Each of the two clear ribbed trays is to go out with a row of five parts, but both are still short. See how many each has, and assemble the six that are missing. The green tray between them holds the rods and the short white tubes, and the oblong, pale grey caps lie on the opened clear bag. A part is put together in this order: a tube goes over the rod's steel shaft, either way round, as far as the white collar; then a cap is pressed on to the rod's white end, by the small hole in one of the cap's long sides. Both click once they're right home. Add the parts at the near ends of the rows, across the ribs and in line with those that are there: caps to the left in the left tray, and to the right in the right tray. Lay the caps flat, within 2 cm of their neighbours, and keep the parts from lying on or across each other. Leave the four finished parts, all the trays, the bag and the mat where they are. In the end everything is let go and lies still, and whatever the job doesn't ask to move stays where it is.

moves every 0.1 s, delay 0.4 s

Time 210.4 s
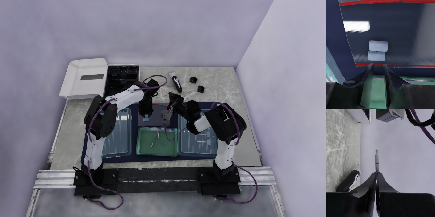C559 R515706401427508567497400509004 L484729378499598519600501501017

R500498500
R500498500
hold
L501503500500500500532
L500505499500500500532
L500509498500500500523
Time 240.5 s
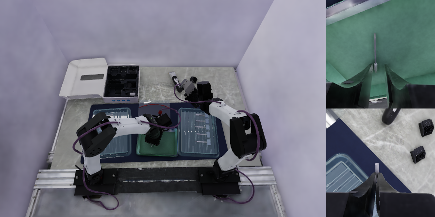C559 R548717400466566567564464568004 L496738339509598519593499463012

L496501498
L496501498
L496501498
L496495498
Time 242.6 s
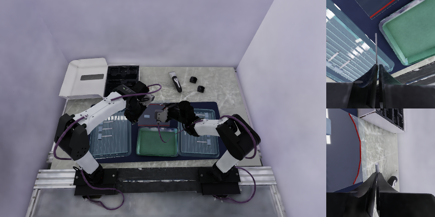C559 R500711384421527554499410544004 L472708357510598517582502442004

R489486487514496502496 L509490507503501495497
R496494493508498501496 L506493505502500497497
R499500496505499500497 L503496503
R500503496503499499496 L502498502
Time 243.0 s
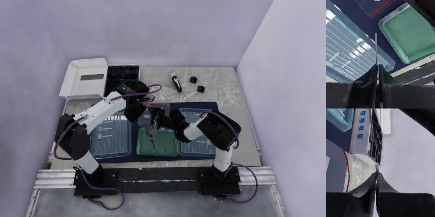C559 R485706376410512542493401513004 L472706357511598518581502441004

R500504496503499499496
R500505496
R500505496
R500507496
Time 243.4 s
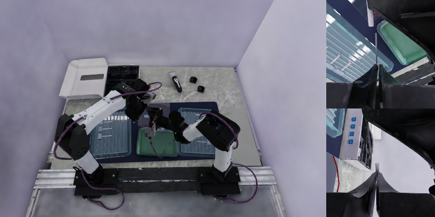C559 R484704375409508541495400508004 L474705358514597519580500440004

R500507496
R501506497
R502506498
R502505499
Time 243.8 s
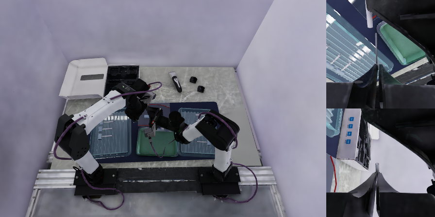C559 R484703375409507541495400505004 L474705358514597519580500440004

R501503499
hold
hold
hold
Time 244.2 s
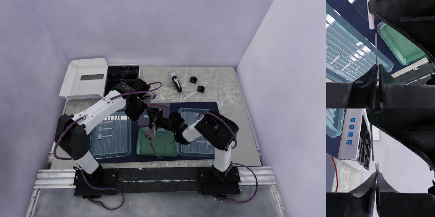C559 R484704374409507541494400505004 L474705358514597519580500440004

R501501499
R501502497
R501502497
R499500497
R499497498
R499497500
R500497501
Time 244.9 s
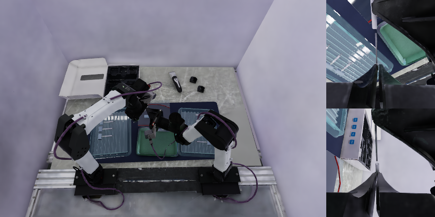C559 R484706373409509540493400506004 L474705358514597519581500441004

R500497501
R500497501
R500497501
R500497501
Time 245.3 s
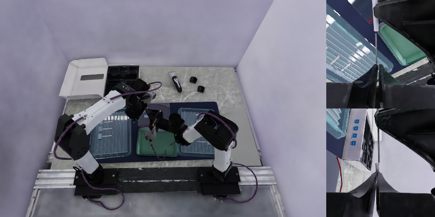C559 R484706372409509540493400505004 L474705358514597519581500441004

R501498501
R501498501
R501498501
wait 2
R500498500503500499496 L500500500500501500496
R500497500505499498496
R498498498505499498496
R496498495504498498496
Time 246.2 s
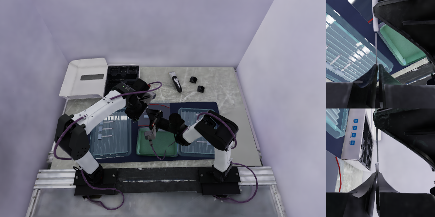C559 R484705373409508541493400505004 L474705358514597519581500441004

R494498493503497499496
R493499492503497499496
R498499497502499499496
R502499502
R503499504
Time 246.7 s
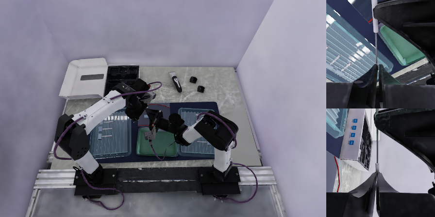C559 R483705372409508540492400503004 L474705358514597519581500441004

R503499503
R501499502
R501499502
R501499502
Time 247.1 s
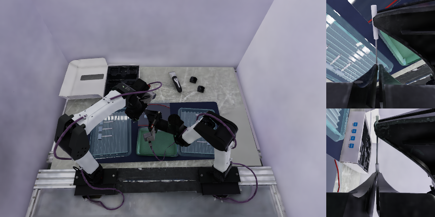C559 R482705371408508539492400502004 L474705358514597519580500441004

R501499502
R501499502
R501499502
hold
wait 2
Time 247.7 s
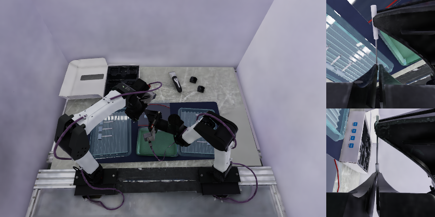C559 R482705371408508539492400501004 L474705358514597519580500440004

hold
hold
R498500498498500502496
R497501497495500503496 L501500500
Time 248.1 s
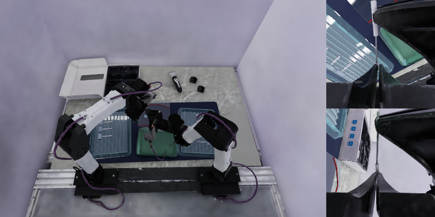C559 R483705371408508539491400500004 L474705358514597519580500440004

R496501495494500504496
R495501494494500504496 L501500500500499500496
R494500492495501504496
R491500488496500503496
R488500485497501503496
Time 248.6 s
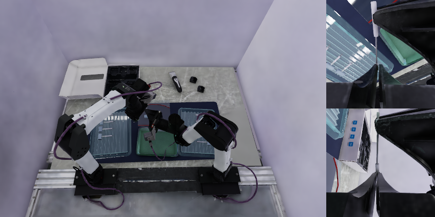C559 R483705371408508539492400502004 L474705358514597519580500440004

R488500483498502503496
R487500482498502502496
R486500480498501502496
R486500480498501502496
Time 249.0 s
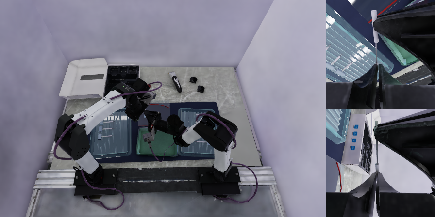C559 R481705369408508538493400505004 L474705358514597519580501440004

R486500480498500502496 L502500502
R488499483 L502500502
R489500485 L502499503
R492499490 L502499503
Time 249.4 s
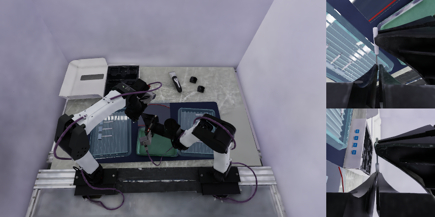C559 R478705364409508540493400505004 L474705358513597519581501441004

R493500492 L501499503
R497500497499500502497 L501500502
R500499501500500501496 L501500502
L502500502
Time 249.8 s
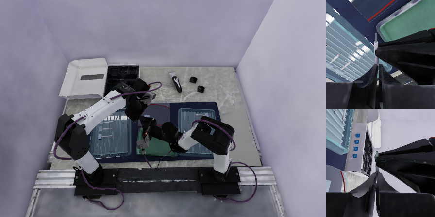C559 R476705361409508541493400505004 L474705358514597518581500441004

L501500502
R498499498 L501500502
R498500497
R498500497
R498500498
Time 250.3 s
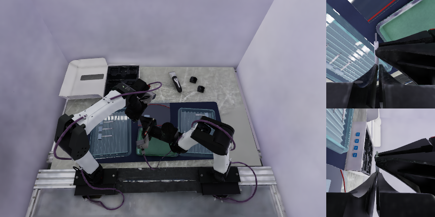C559 R476705362409508542493400505004 L474705358514597519581500441004

R498499498
R498500498
R499500499
hold
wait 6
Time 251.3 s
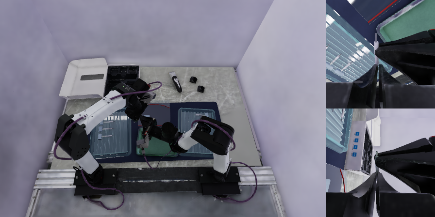C559 R476705362410508542493400504004 L474705358514597519581500441004

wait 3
R502500502 L499500498500500500514
R504500505 L497500496500500500514
R504500505 L497496496500500500513
R505501506 L495493493
R507501509 L494485491
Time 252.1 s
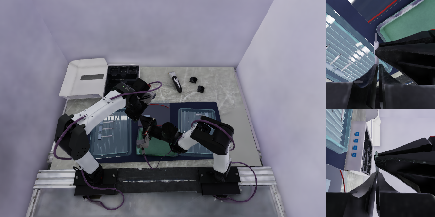C559 R476705362409507541494400505004 L474705358514597519581500441005

R509501512500503500496 L493477489
R515501520500504500496 L493477489
R522502527499505499496 L493482488
R534505528490507502496 L493491491496496502500
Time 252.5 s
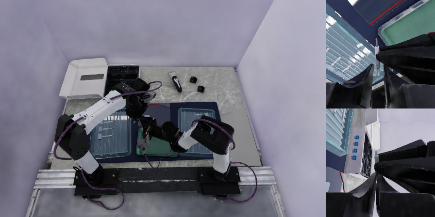C559 R475705361408507538494400505004 L474704359514597521581501441017

R542508525482508506496 L495495496495492502500
R555511512467509513496 L502511512494483502500
R564506503456511521496 L508531524493476502500
R556502497447513528496 L511550534492470503500
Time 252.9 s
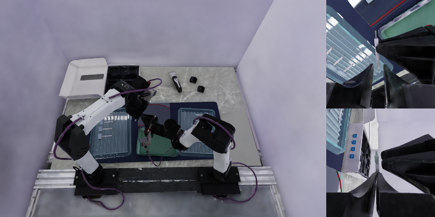C559 R479704366408506538496400505004 L475701360515596523581501441017

R542501495443514533496 L514557541494467503500
R504506492441514535497 L517551545497466501500
R476515490438514534497 L518545547500467500500
R454516491440515533497 L512533537501472500500
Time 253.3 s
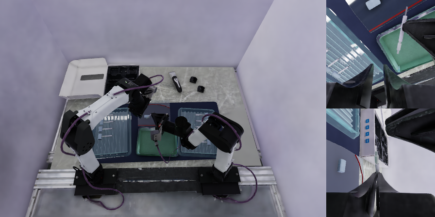C559 R496709368410509543510409540004 L478708367511597520589499455017

R441514496443517532497 L507523527501477501500
R454511506453519525496 L501509513500485501500
R470510512462519519496 L498499506500491502500
R491508515475517511496 L494496501500494502500
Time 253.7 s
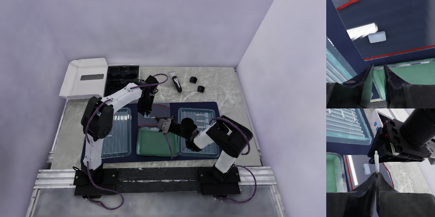C559 R491711361410506543535451580004 L485726381504598519598499483017

R501507517485515506496 L493496498499496503500
R506506516492512501496 L492497496498497503500
R506505515496510499496 L491498496498498503500
R505503514498509498496 L492498495498498503500
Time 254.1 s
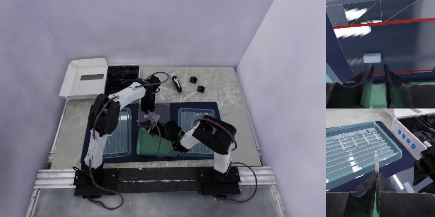C559 R476712358412505547546493588004 L487729385504598521600498493017

R505503514498509498496 L493498495498499503500
R505503513499508498496 L494498496498499502500
R505503510499507498496 L497497497
R504502507500505499496 L499498499
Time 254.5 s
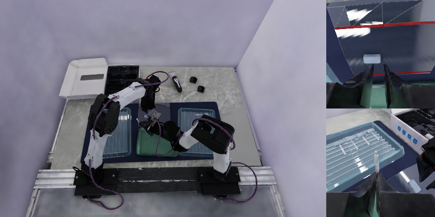C559 R476713359413506550550500587004 L487729385502598521600499495017

R502501503
R501499502
hold
hold
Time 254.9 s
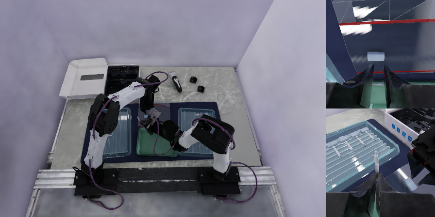C559 R477714362417508555555500583004 L485729384500598519600501496017

R498499499
R498499499
R499499499
hold
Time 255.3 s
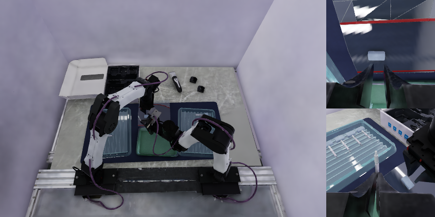C559 R478714362418508557557500582004 L485729384500598519600501496017

R499498499
R499498499
R499498499
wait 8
L500502500500500500532
L500506499500500500532
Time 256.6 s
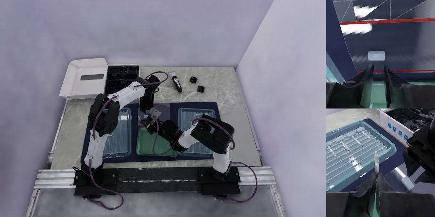C559 R478714362418508557557500582004 L485729384500598519600501496017

L499511497500500500523
L498516495
L496521494
L497522494
L498519497
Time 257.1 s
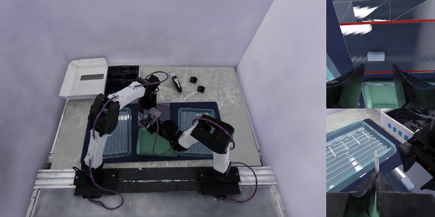C559 R478714362418508557557500582004 L485729385501598521600500496049

L498519497
L498517496
L497515495
L496514494497500502500
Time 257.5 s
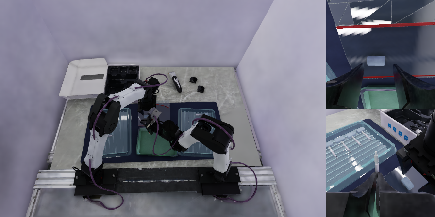C559 R478714362418508557557500582004 L485733384501598521600500496049

L495514493497500502500
L495514492496500502500
L495514492496500502500
L496512493497500502500
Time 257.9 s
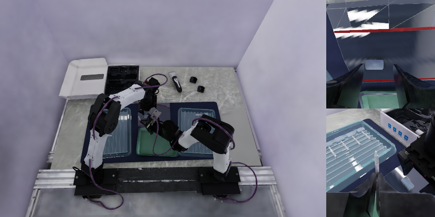C559 R478714362418508557557500582004 L486734385502597523600499496049

L497510495497500502500
L498508497
L499505498
hold
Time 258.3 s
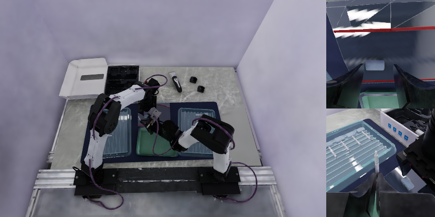C559 R478714362418508557557500582004 L485735384501598522600499496049

L500498500
L500497500
L500497500
L500497500
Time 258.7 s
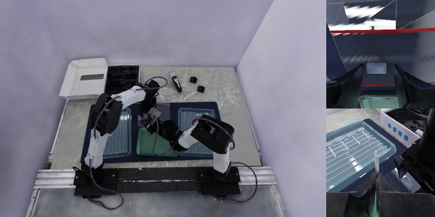C559 R478714362418508557557500582004 L484738383500598519600501496049

L500497500
L500497500
L500497500
L500497500
L501497500
L501498501
L501497501
L501498502
L501498502
L502498502
R499499499494501503496 L501498502501500499460
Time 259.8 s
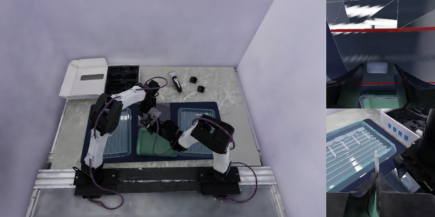C559 R478714362418508557557500582004 L484738383500598519600501496049

R498498497489502507496 L501498502501500499460
R496494494476504517496 L501498502501500499462
R493491492464507526496 L501498502501500499470
R492487491454510534497 L501492502501500499470
R492484491447512540497 L501486502501500499470
R492480492445514544497 L502471499501504499490
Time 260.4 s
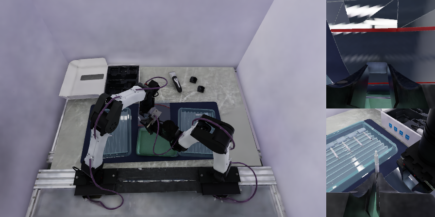C559 R477714361418508556557508582004 L484738383500598519600501496030

R492478493443515547496 L501457496500507499490
R493478496445515547497 L500439486499522500490
R495479498447515547497 L500426477499537500490
R500482506457515540496 L497428467498546501490
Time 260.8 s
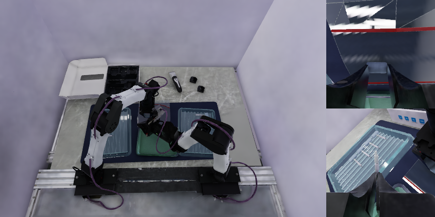C559 R474713357420509559552559562004 L485736384500598519600501496030

R505485513466515533496 L495436460498550502490
R509490518478514522496 L494459462497540503490
R510493520487512514496 L492478468496530504490
R508496516493509508496 L493492480496518503490
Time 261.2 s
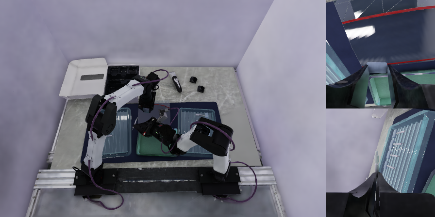C559 R471708353424508564525595517004 L485717382506597521597499474030

R506498512496506505496 L495500487496511503490
R505498511498505503496 L498502491497507502490
R504499510499505502496 L499502492498505501490
R505500510499505501496 L500502493498504500490
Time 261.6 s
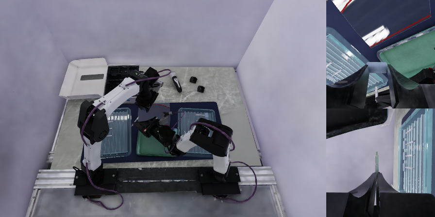C559 R472706355428508569510599499004 L484705374511598518584500446030

R505500510499505501496 L500502494498503500490
R504500509499504500496 L500502494
R503501506 L500502494
R501502503 L500502495
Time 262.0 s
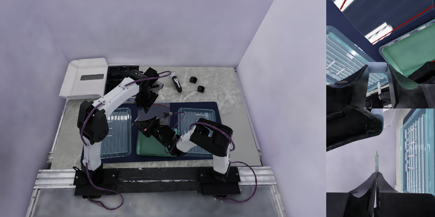C559 R472705356429508570508600497004 L483705373511598517582501443030

R500503500 L500501497
R500503499
R500503499
R499503499
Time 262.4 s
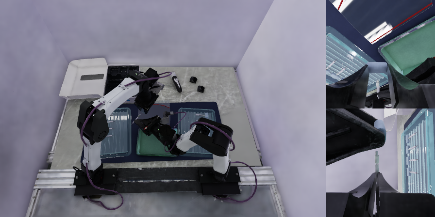C559 R473704358431507573507600497004 L484706372511598515581500441030

R499503499
R499503499
R500502499
hold
hold
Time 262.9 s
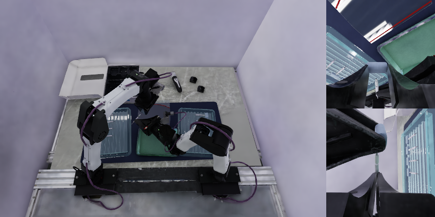C559 R473705358432507573507600496004 L484706372511598515581500441030

hold
hold
hold
R501502500504500498496
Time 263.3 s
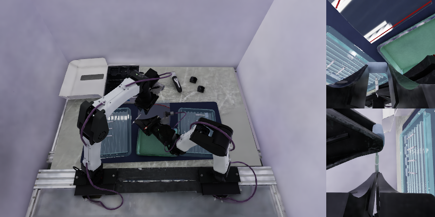C559 R473705358432508573508600496004 L484706372511598515581500441030

R503504501508501495496
R503503502507501495496
R504501503506501497496
R504497503505501499496
R504497503504501500496
R503497502504501500496
R503498501503501500496
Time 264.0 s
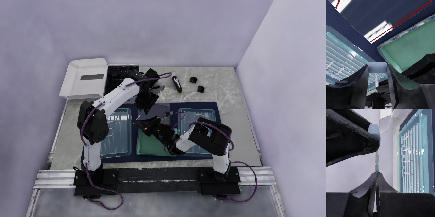C559 R473707358432509573512599499004 L484706372511598515581500441031

R503498501
R503498501
R503499501
R503500501
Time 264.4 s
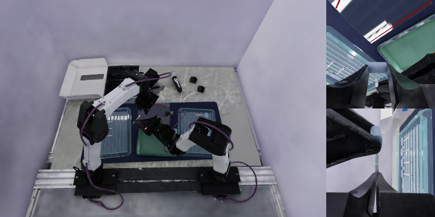C559 R473707359432508573512599500004 L484706372511598515581500441031

R503502501
R503503500
R503504500
R502504499
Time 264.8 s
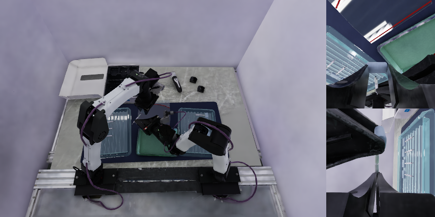C559 R473705359432506573511599503004 L484706372511598515581500441031

R501504499
R500502499
hold
hold
